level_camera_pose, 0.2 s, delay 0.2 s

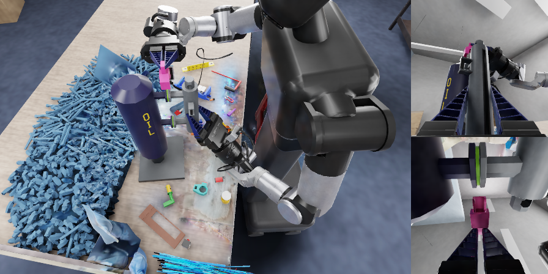R -105 394 456, 8 -19 -98, 100 0 9, 10. L -38 568 455, -56 -78 28, 44 0 90, 44. Camera 887, 0 85 53, 100 0 0
R474598364508481402600500509010 L490642364444422528544500590044

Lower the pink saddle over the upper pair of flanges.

R474601364509482402600500509000 L490642364444422528544500590000
